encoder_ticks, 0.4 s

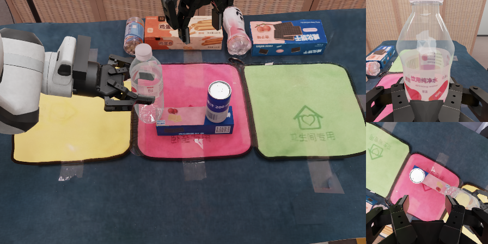R joints -16 7 43 -106 -5 103 135, 500 -20 321, -12 -7 -99, -48 88 0, 60. L joints 7 20 1 -131 -75 100 106, 483 91 169, 0 -96 -28, -100 0 1, 54. Camera -1 31 813, 52 -2 -85, -4 -100 0
1867,2129,2539,839,1986,3224,3582,60,2128,2281,2061,560,1190,3182,3252,54

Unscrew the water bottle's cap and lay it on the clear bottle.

1874,2090,2551,813,2021,3269,3634,60,2106,2279,2039,551,1152,3213,3254,14
